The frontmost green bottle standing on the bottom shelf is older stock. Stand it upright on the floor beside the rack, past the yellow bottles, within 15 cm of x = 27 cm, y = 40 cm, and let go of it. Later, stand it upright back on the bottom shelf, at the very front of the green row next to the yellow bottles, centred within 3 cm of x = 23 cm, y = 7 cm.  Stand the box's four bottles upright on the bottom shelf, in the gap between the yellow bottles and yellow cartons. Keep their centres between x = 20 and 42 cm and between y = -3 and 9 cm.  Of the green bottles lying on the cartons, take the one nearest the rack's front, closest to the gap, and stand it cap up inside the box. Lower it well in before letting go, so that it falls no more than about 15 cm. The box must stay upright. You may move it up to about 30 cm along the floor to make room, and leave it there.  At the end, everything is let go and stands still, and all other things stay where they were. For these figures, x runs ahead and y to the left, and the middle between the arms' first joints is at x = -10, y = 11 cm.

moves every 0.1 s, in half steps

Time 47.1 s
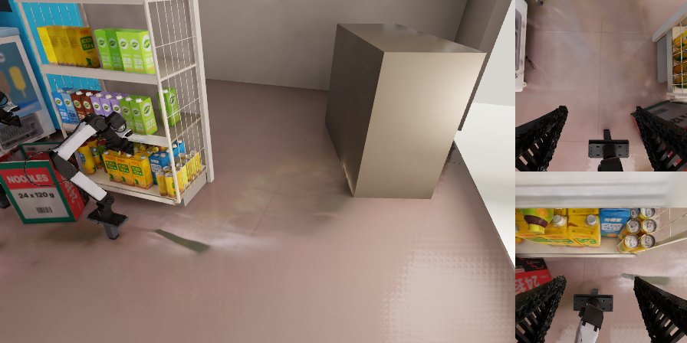C532 R326690596508588547595507470094 L111695685510590543595503470094

R481506520511496495495
R465512542522494489495
R447512558533490486490
R449498566543496485492
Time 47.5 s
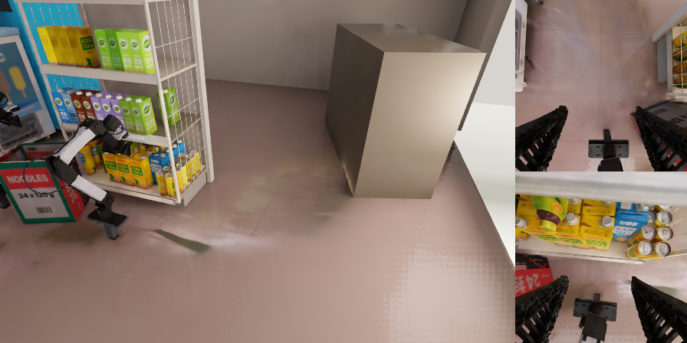C532 R318695601504585553598507480085 L111695685510590543595503470094

R468486560544504486500
R470482566545506488492
R467480571547506490492
R469480562544506493500
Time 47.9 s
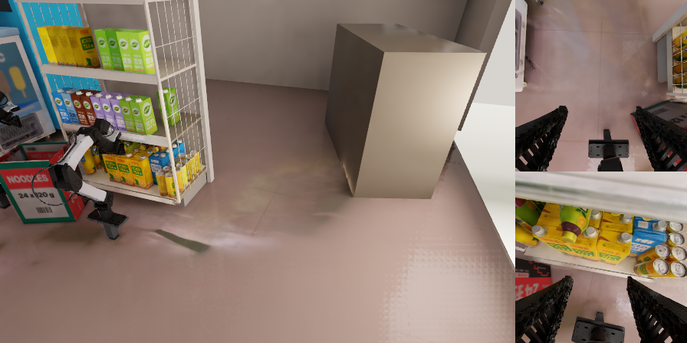C532 R308698608504576565599505489075 L111695685510590543595503470094

R466476561548508494492
R463472564555508494492
R463472557551508495500
R463468557551510497492
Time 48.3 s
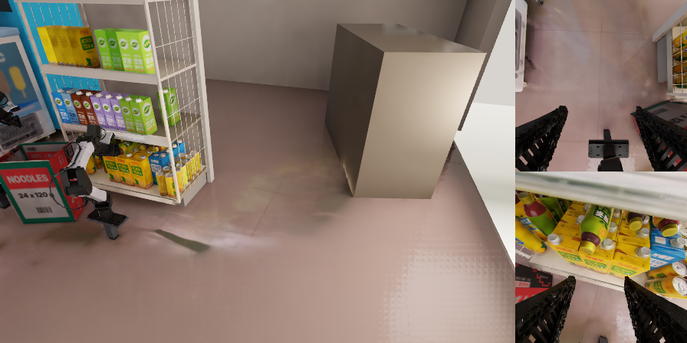C532 R299701615502564576600502495066 L111695685510590543595503470094

R461460562556512499492
R459462557552510501500
R456460555555510502492
R453456558556512504493
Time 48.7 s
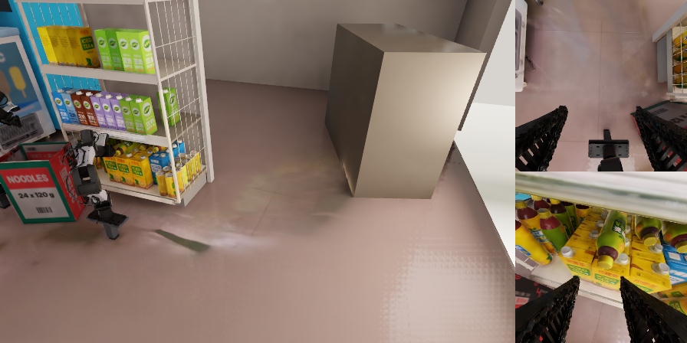C532 R289703622501550587600500499056 L111695685510590543595503470094

R453460556552510505500
R449460558550512506495
R445462561550512507495
R456462547544510507500
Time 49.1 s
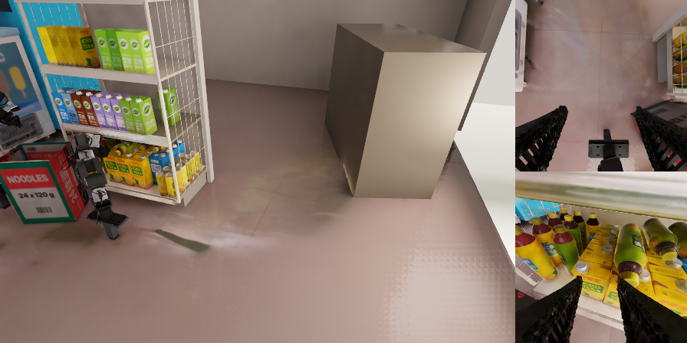C532 R279705630501535594600499500050 L111695685510590543595503470094

R455460545544510507500
R451452546547510509500
R459456536540510507500
R456464534537510505500
